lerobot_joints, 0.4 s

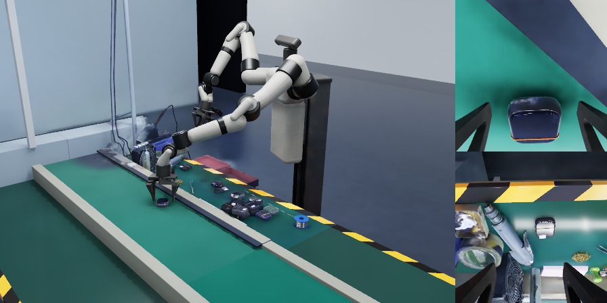R joints -5 138 -19 -148 -80 -19 1, 305 -312 182, 29 10 -95, -35 94 -1, 56. L joints -52 6 -35 -34 -60 -12 -70, 604 197 73, 7 17 -98, -90 43 1, 73. Camera 900 1768 842, -31 -89 -34, -94 33 0
{"right_j1.pos": -5.5, "right_j2.pos": 138.4, "right_j3.pos": -18.9, "right_j4.pos": -148.5, "right_j5.pos": -80.4, "right_j6.pos": -19.2, "right_j7.pos": 1.4, "right_grip.pos": 62, "left_j1.pos": -52.3, "left_j2.pos": 6.0, "left_j3.pos": -34.5, "left_j4.pos": -33.8, "left_j5.pos": -59.8, "left_j6.pos": -12.1, "left_j7.pos": -70.5, "left_grip.pos": 81}

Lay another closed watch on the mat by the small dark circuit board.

{"right_j1.pos": -5.5, "right_j2.pos": 138.4, "right_j3.pos": -18.9, "right_j4.pos": -148.5, "right_j5.pos": -80.4, "right_j6.pos": -19.2, "right_j7.pos": 1.4, "right_grip.pos": 63, "left_j1.pos": -63.3, "left_j2.pos": 16.4, "left_j3.pos": -64.8, "left_j4.pos": -42.7, "left_j5.pos": -28.5, "left_j6.pos": -5.5, "left_j7.pos": -67.2, "left_grip.pos": 82}
